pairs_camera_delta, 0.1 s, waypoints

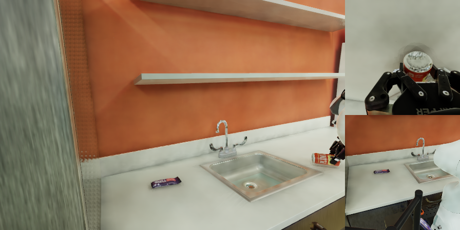R 822 236 872, -32 89 33, -49 15 -86, 57. Camera 541, -5 -99 -14

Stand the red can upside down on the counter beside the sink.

position x=-2 y=-51 z=-2 rotation rx=-6.6 ry=-1.0 rz=-19.8 grip=-40
